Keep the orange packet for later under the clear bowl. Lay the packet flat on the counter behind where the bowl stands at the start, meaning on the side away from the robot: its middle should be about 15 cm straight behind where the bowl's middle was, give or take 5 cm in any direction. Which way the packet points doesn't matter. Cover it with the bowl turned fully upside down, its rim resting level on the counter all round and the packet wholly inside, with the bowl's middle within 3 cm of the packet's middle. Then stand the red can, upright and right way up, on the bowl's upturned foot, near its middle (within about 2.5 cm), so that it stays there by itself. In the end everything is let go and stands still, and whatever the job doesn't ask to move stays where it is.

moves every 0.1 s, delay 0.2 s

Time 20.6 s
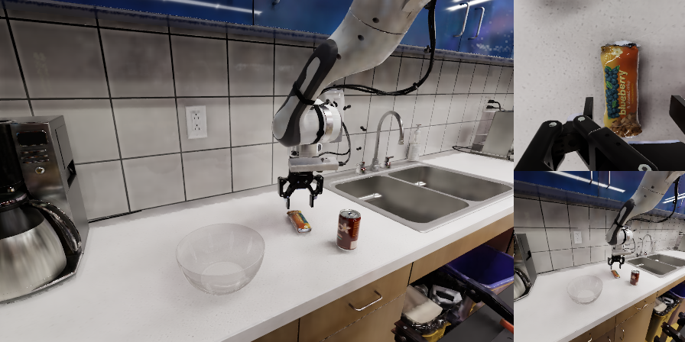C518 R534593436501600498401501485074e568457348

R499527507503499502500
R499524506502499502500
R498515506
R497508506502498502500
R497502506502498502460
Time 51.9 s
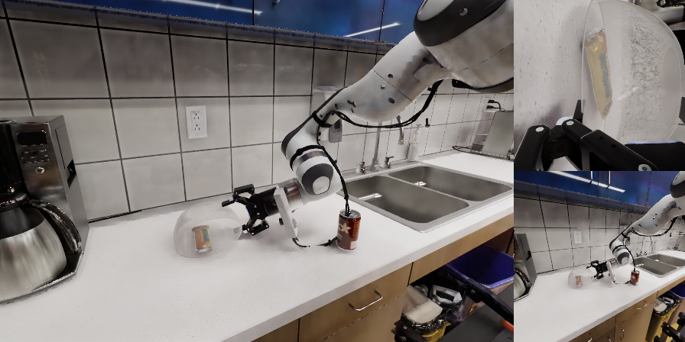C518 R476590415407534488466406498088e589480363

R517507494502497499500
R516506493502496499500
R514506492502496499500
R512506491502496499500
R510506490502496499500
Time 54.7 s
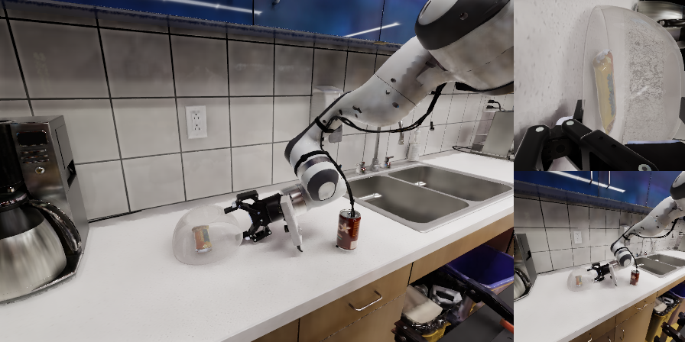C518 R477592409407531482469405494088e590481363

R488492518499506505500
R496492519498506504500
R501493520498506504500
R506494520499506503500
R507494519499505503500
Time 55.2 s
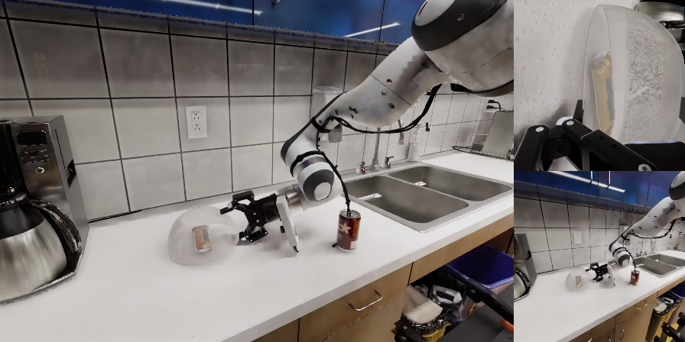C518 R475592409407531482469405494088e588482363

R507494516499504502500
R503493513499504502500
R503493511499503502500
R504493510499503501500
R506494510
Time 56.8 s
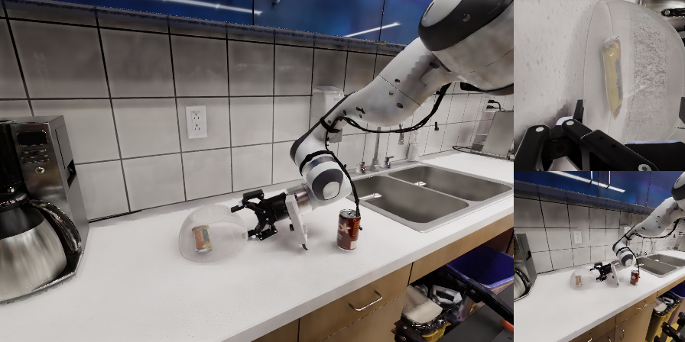C518 R483593414406533486468405495088e592481364

R495494502
R495495501
R496496501
R498498502
R499499502
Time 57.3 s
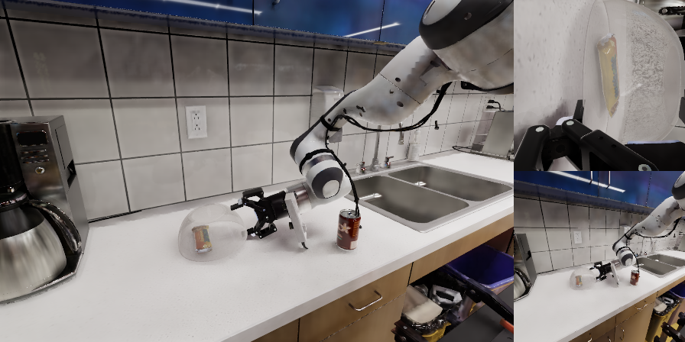C518 R482592414406532486468405495088e592481364

hold
hold
hold
hold
R494501499500500500500
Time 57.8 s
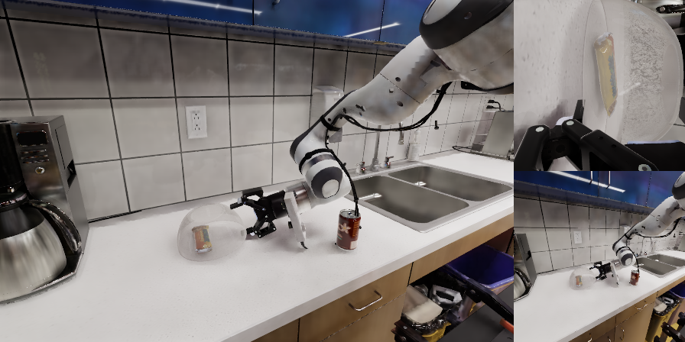C518 R481591414406531487469405496088e592481363

R489501498500500499500
R483502498
R479504498501500497500
R479506499501500496500
R480507501501500496500
R484508502501500496500
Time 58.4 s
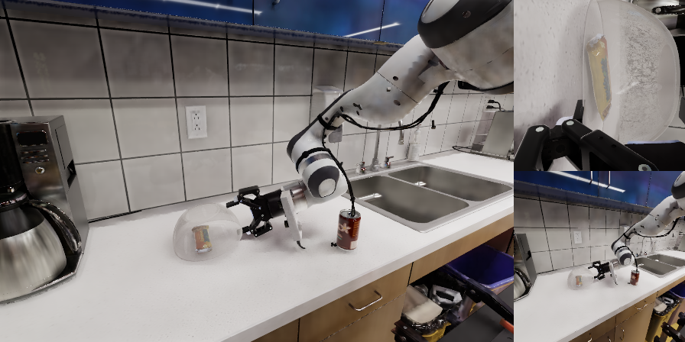C518 R477590413406531486469405496088e590481363

R489509503501501496500
R506511505501501494500
R521512506501501493500
R532508507501501493500
R539503506501500493500
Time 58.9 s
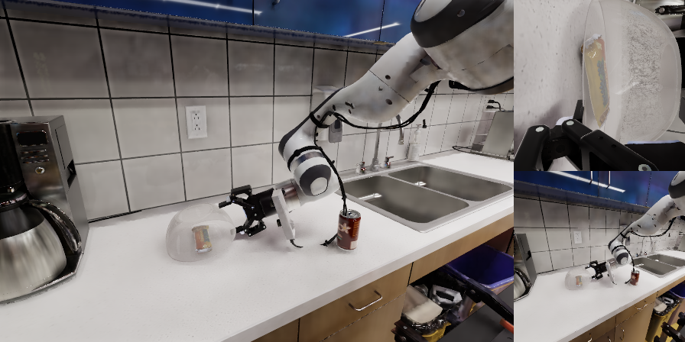C518 R474590413407533486467406496088e588480363

R536486501502499489500
R531471496502498486500
R521459492502497482500
R516454489503497479500
R512468488502497481500
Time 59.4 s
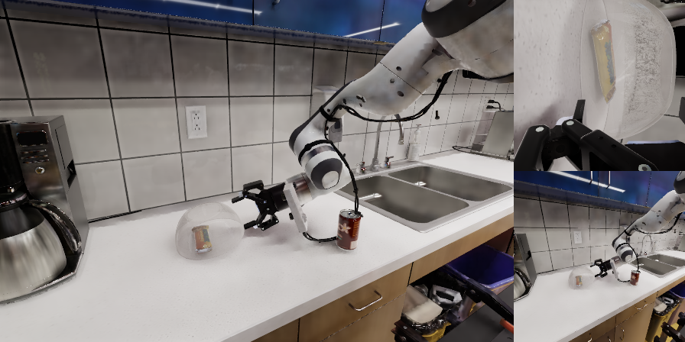C518 R483586418408538489462407496088e591475362

R511484487502497485500
R512500488502498489500
R512510490501498492500
R512513493501499494500
R510512495501499495500
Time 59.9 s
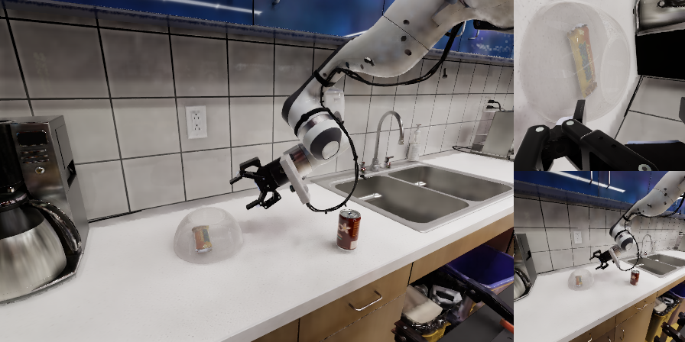C518 R484574417414549488451413494088e588460355

R506507496501499496500
R502502498501499497500
hold
R499498499
hold
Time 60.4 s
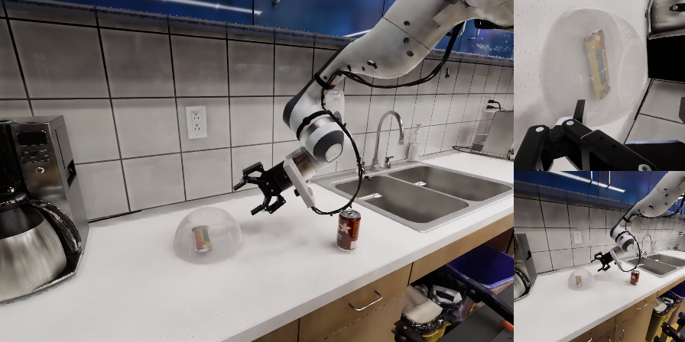C518 R487577416416553488447415493088e588459355

hold
hold
hold
hold
hold
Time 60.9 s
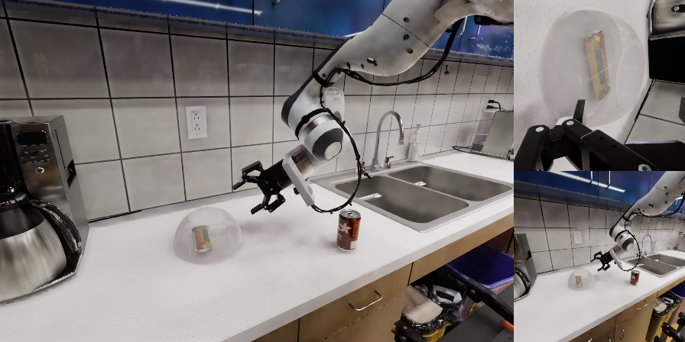C518 R487577415417554488447416493088e587458354

hold
R510491501502497499500
R520483501505495497500
R534478499509491493500
R543475495511488491500
R537478492509489492500
R540483488510487492500
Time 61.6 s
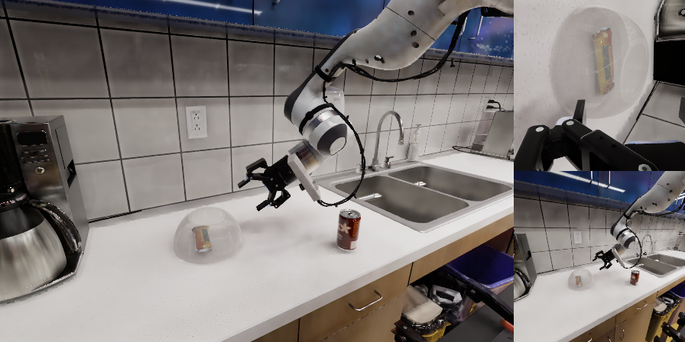C518 R494574417421560487442420483088e588454351

R542488485511486491500
R536492485510487493500
R539494485511486492500
R542495484512485492500
R536495486510486493500
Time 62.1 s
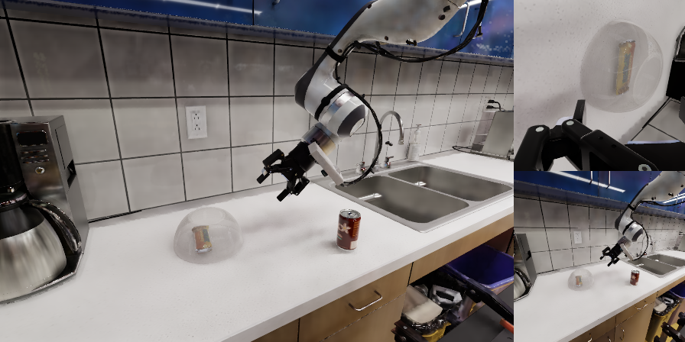C518 R508570416431571486436431466088e589445344

R538495486511486493500
R541495485513484492500
R535496487511486493500
R538496487512486492500
R541496488514485491500
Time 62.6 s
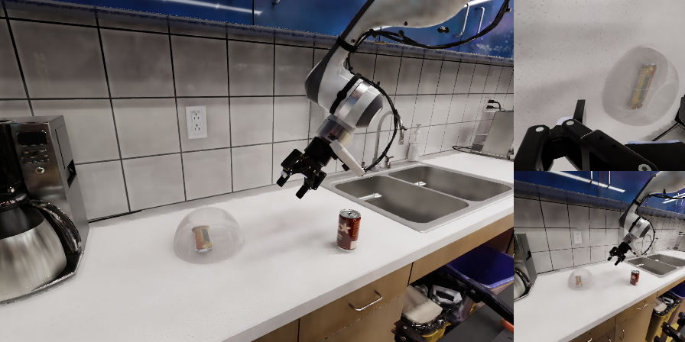C518 R523569412442580486436444448088e591438338

R535497489512486492500
R538497489513486491500
R542497489514485490500
R536498490512486492500
R538497489513485492500
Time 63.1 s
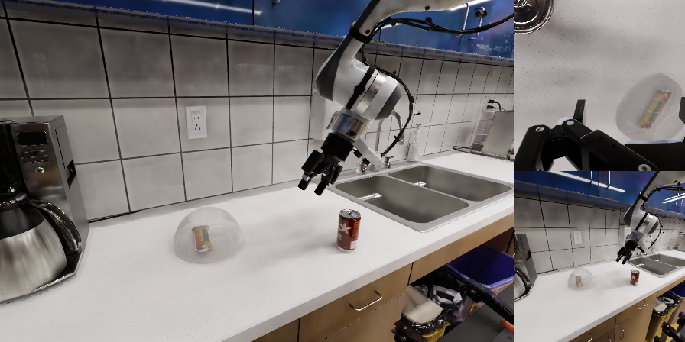C518 R535568410452587489438458434088e591433332

R541497489514484491500
R535497491512486492500
R536497490512486491500
R534497491512486492500
R533498492511486492500
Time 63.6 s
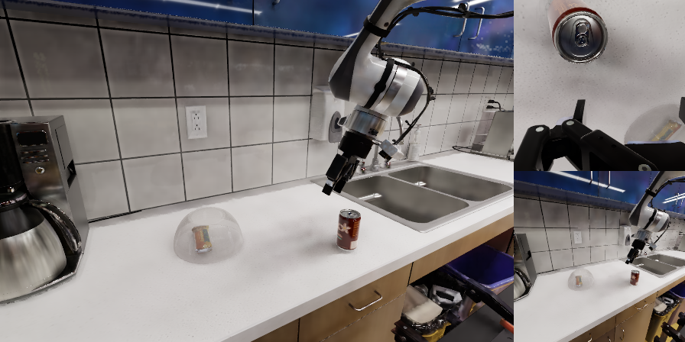C518 R551568407465594497445477419088e592428324

R526499493509489494500
R522501495508490495500
R518503496507490495500
R515505497506490495500
R513505498506491496500
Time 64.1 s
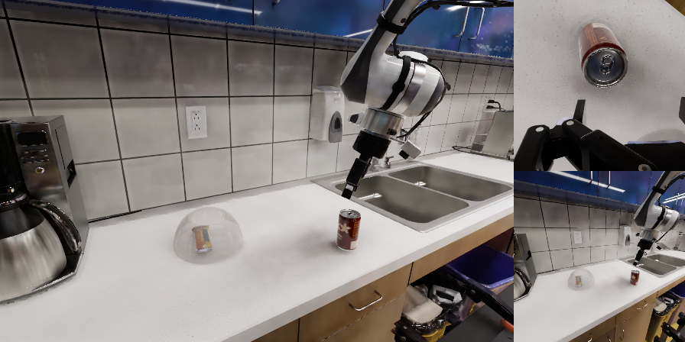C518 R561568405473596504453490413088e593426319

R511504499505492497500
R511503499505492497500
R511503500505492497500
R511503500505492497500
R508502500504493498500
